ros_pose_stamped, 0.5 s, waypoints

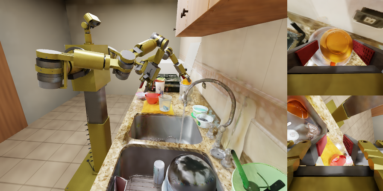R 373 -4 456, -40 18 -90, -71 56 43, 42. L 763 360 438, 57 20 -80, 34 -94 1, 81. Camera 475 -983 763, -9 93 -34, 100 10 0
right_pose: {position: {x: 0.3731, y: -0.0042, z: 0.4559}, orientation: {x: 0.435, y: -0.871, z: -0.174, w: 0.145}}
right_gripper: {position: 0.0421}
left_pose: {position: {x: 0.7633, y: 0.3603, z: 0.4381}, orientation: {x: -0.934, y: -0.164, z: -0.314, w: 0.051}}
left_gripper: {position: 0.0811}

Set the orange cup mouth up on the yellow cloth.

right_pose: {position: {x: 0.3724, y: -0.0041, z: 0.4531}, orientation: {x: 0.435, y: -0.872, z: -0.171, w: 0.144}}
right_gripper: {position: 0.0425}
left_pose: {position: {x: 0.7650, y: 0.3603, z: 0.4383}, orientation: {x: -0.933, y: -0.161, z: -0.317, w: 0.053}}
left_gripper: {position: 0.0723}
